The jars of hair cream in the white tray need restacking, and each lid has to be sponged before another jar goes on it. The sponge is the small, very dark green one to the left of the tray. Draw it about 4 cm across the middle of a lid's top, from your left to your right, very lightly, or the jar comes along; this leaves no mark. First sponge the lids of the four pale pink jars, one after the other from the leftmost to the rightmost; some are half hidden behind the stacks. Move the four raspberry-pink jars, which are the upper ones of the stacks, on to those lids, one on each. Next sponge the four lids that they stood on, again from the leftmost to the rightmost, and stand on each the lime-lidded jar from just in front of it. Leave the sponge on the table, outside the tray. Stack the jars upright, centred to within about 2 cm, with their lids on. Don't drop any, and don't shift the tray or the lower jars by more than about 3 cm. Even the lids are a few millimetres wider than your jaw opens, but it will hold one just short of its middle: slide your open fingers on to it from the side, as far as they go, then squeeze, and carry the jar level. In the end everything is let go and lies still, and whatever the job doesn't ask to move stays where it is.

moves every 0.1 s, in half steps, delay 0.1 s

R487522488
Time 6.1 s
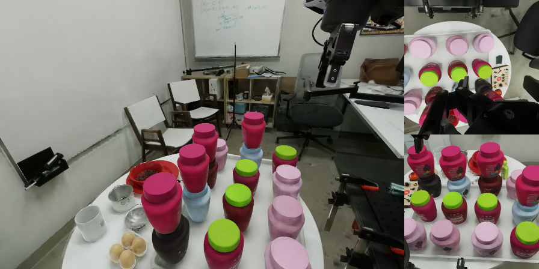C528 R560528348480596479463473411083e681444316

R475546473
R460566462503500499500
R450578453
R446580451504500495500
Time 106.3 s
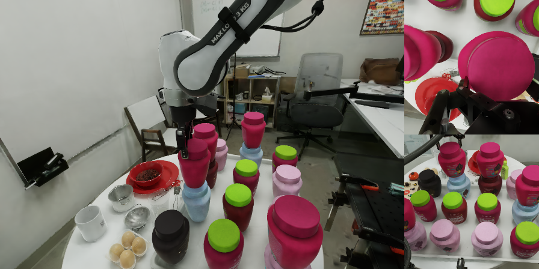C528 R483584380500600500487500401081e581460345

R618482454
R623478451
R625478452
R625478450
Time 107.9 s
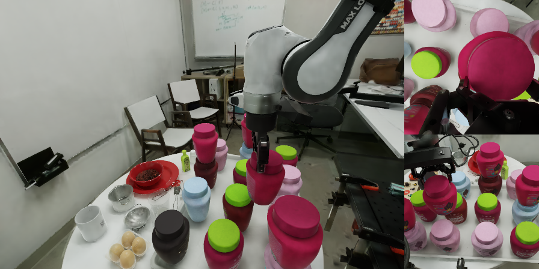C528 R538584359502600498486499401081e613437334

R581484469
R572488472
R567492475
R557492480
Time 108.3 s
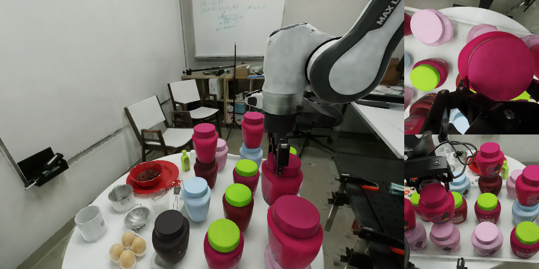C528 R545584356502600498485498401081e618435333

R545498483
R535502488
R528506490
R526508491
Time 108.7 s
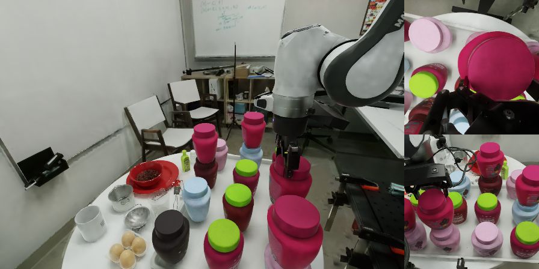C528 R549585354501600498485498401081e621434332

R523510493
R521510494
R518512495
R516514495
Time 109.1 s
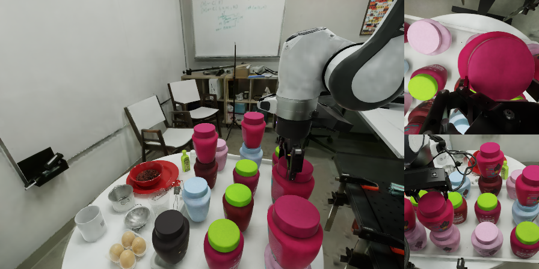C528 R550587354501600498485499401081e620434332

R514512496
R512508495
R512504495
R512504495
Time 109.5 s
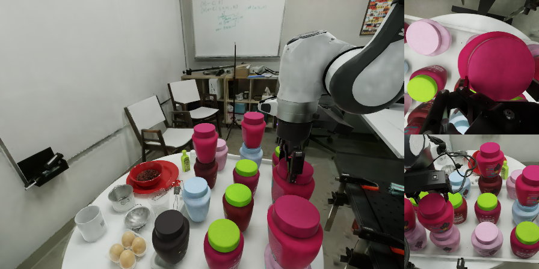C528 R551588354501600499485499401081e619435332

R512504495
R512504495
R512504495
R511502497
R511502497
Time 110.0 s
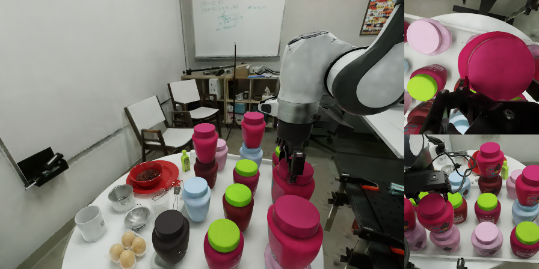C528 R551588353500600500487500401081e620434332

R511502497
R511502499
R509502499
R508502501
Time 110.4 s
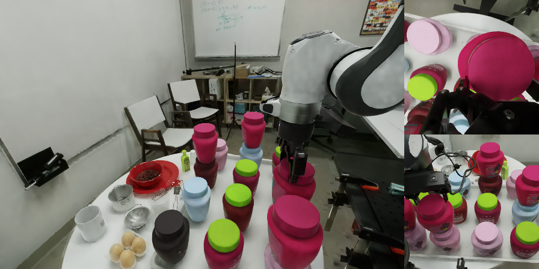C528 R551588353500600500487500401081e620434332

R506502500
R506502500
R506502502
R504502501
R504502501
R504502501
R504502501
R504502501
R504502501
R504502501
R504502501
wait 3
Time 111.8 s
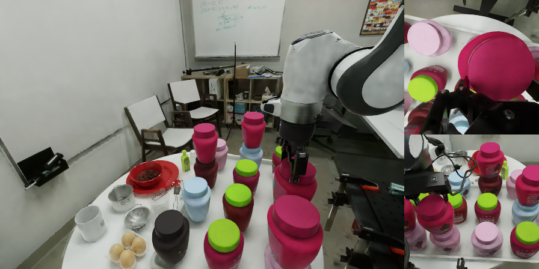C528 R552588353500600500486500401081e620434332

hold
hold
R499502497500500500514
hold
hold
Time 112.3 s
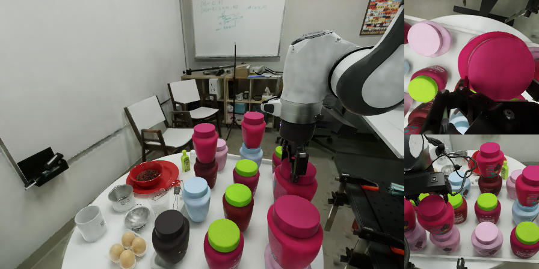C528 R553588353501600500486500401083e620434332

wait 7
R489500501
R480498502
R480498504
R473498504
R471498505
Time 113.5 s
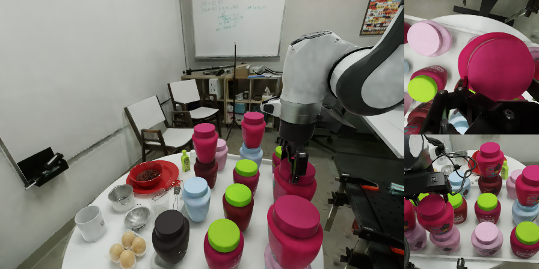C528 R551588353500600500487500401083e620434332

R469498505
R469500505
R469500505
R474500502
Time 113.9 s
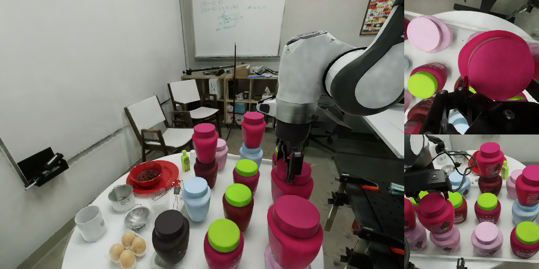C528 R549588354500600500487500401083e618435333

R479498502
R483498501
R485498500
R485498500
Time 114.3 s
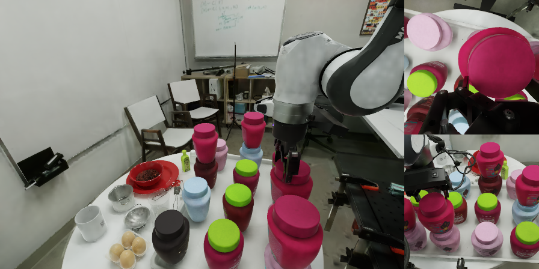C528 R548588354500600500487500401083e617435333

R485498500
R487498500
R490500499
R494500498
R499502497
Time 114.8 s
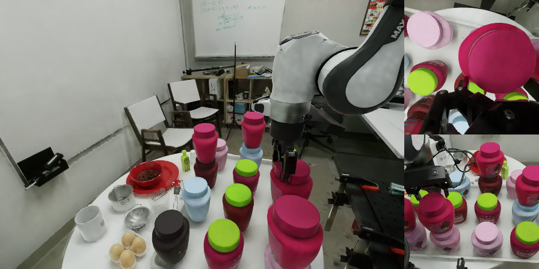C528 R546588355500600500487500401083e616435333

R501500496
R501500496
hold
hold
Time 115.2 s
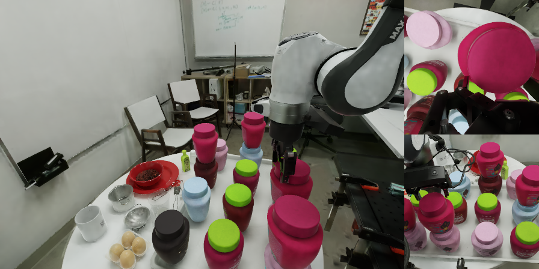C528 R546588354501600500487500401083e616435333

hold
hold
hold
R499480502
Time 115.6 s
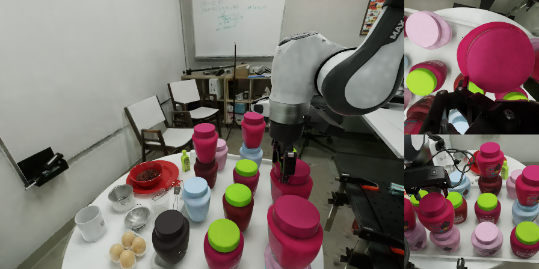C528 R546588354501600500486500401083e617435333

R496462501
R496434501
R496410501
R480420523
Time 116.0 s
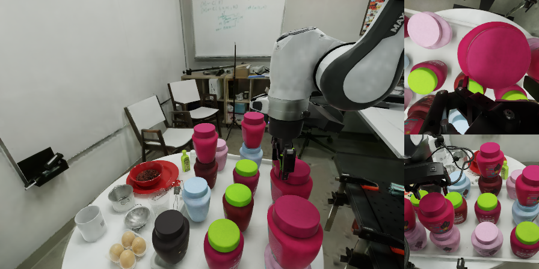C528 R545582354501600500486500401083e620434332

R467438544
R455462563499502502500
R448482578
R444494585500502500500
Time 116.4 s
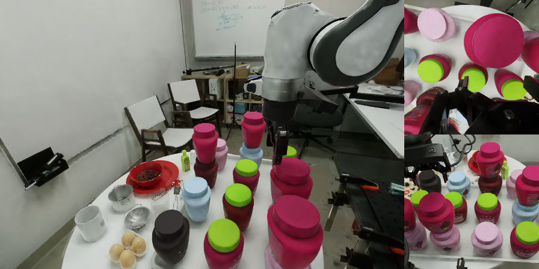C528 R538574361499600500483500401083e622434332

R440502590501502498500
R438506589499502497500
R435506591499502497500
R434504590499502497500
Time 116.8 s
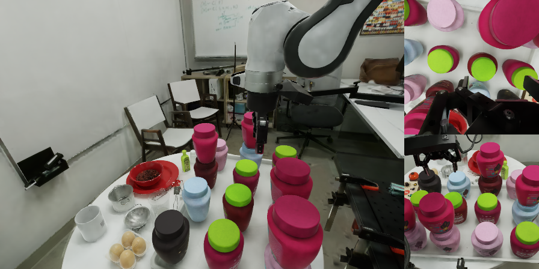C528 R531573370499600500480500402083e617436335

R433504592499502497500
R434502590499502497500
R435504593499502497500
R435504593501502498500
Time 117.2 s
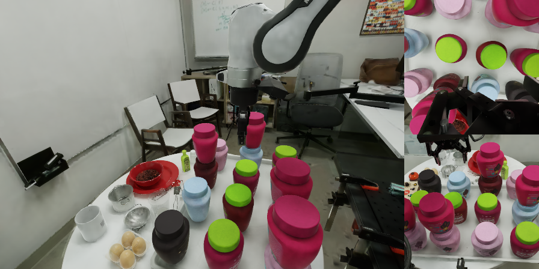C528 R521572382499600500477500403083e608440339

R435506593501502498500
R435508593501502498500
R435508593499502497500
R434510594499502497500
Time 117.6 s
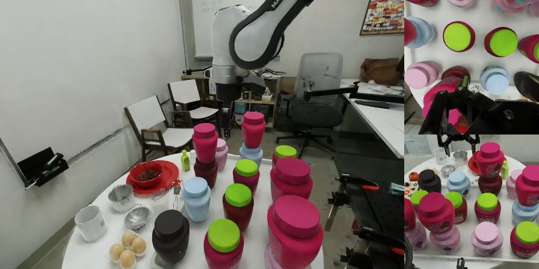C528 R513572391499600500474500404083e601444343

R434510596499502497500
R433512598501502498500
R433514598501502498500
R433516598500502500500
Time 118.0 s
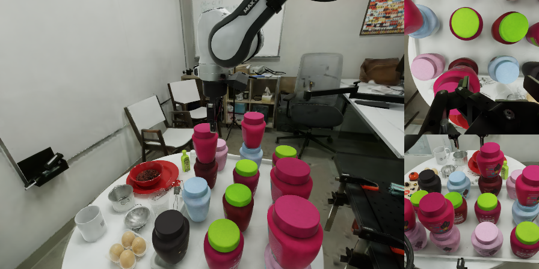C528 R504572402500600500470500404083e593450348

R433518598500502500500
R433520598500502500500
R439520594501502498500
R450518578
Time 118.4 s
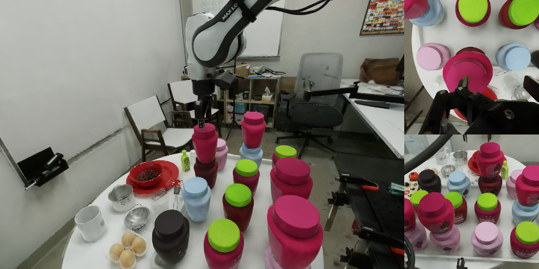C528 R495573412500600500467500405083e586458353

R457516570
R463514564
R469512559
R474512557
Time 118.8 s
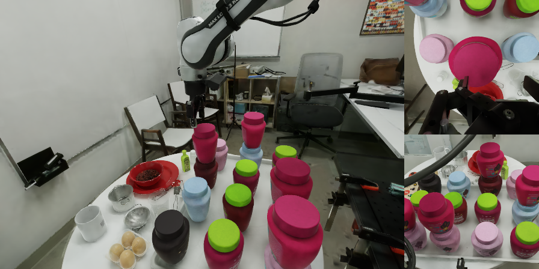C528 R489575418500600500466500406083e581465356

R479510552
R485510546
R489508543
R489508541
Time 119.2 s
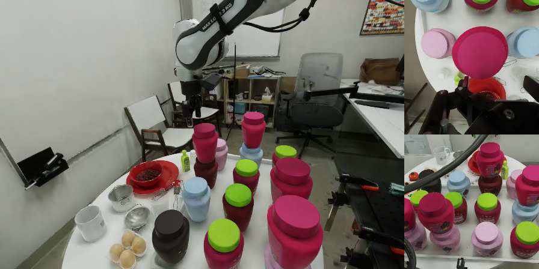C528 R486575421501600500466500406083e579469358

R489508541
R491508541
R494508538
R498508533
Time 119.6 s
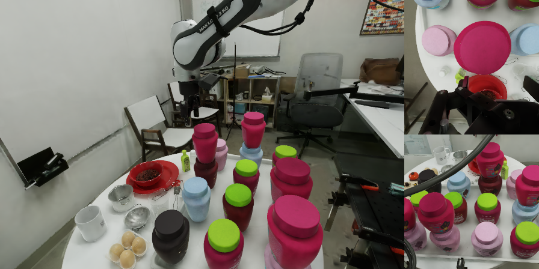C528 R484576423501600500466500406083e578471359

R501506530
R502504528
R504504527
R504504527
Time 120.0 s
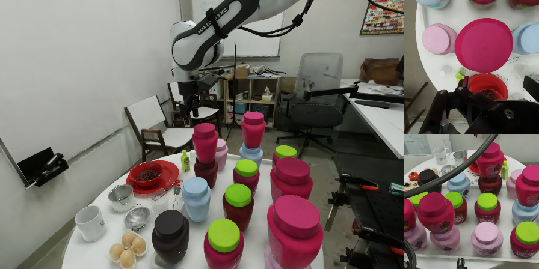C528 R484576424501600500467500406083e577473360

R505504523
R503504516
R499502508
hold
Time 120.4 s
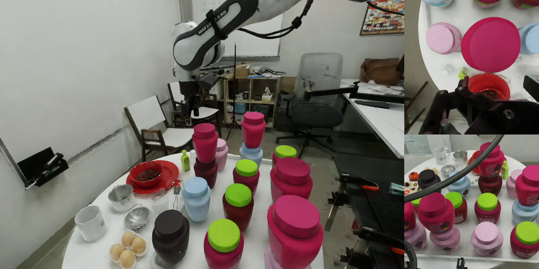C528 R485577427500600500468500405083e577474361

R497498497
R499498496
R499498496
R500498494
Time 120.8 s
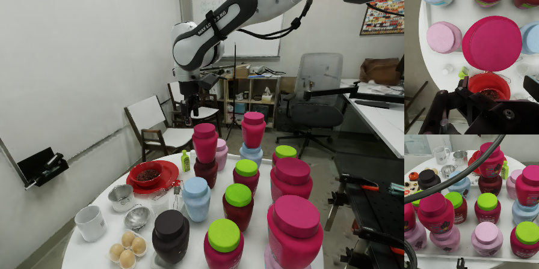C528 R484577427500600500468500405083e577474361

R501498496
R501498496
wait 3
R502524492500492500500
R500550485500480500500
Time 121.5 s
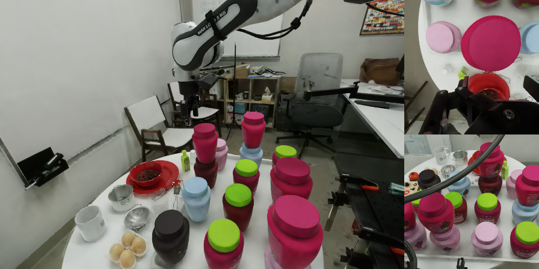C528 R484577426501600500470500405083e577475361

R499570485500474500500
R495578488499474502500
R493574496501478503500
R497552503503486503500
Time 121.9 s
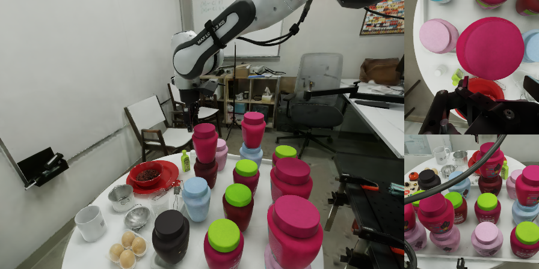C528 R485586423502600498480499402083e576477361

R500532506503492505500
R508512507505494506500
R515502505505496506500
R520498502503498505500
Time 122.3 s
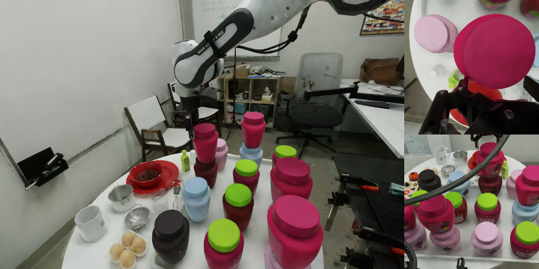C528 R485590423502600499482499402083e575478362

R525492502
R521490500
R516490501
R515492500
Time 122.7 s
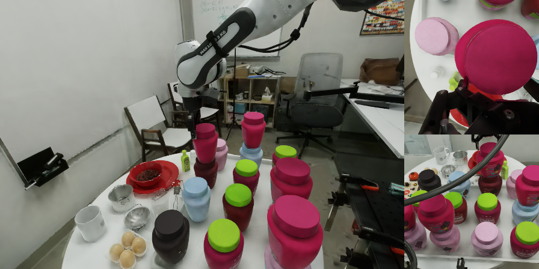C528 R487590423502600498482499402083e576477362

R513494500
R510496501503496503500
R510496501
R510496501
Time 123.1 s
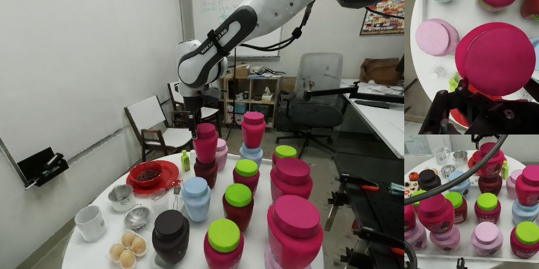C528 R488590423502600498482499402083e576476362

R512496502
R513496500
R515496500
R515496500
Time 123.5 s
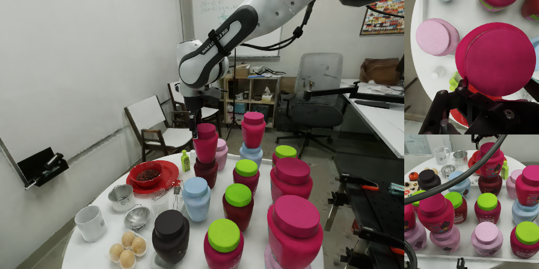C528 R488590423501600499483499401083e577475361

R513496500
R513496500
R515496500
R515496500
